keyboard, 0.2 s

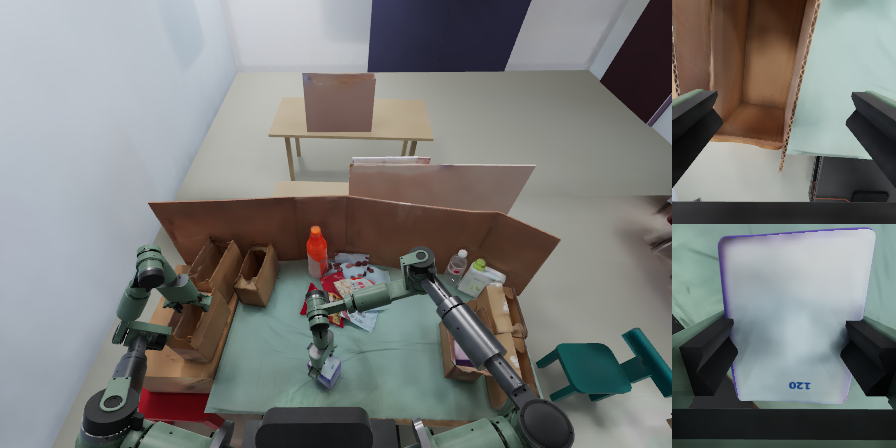R -51 1148 359, 0 100 0, 53 0 85, 59. L -491 984 486, 0 100 1, 100 -1 4, 75. Camera 1254, 0 75 67, 100 1 0

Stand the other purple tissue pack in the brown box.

R> r5 x41
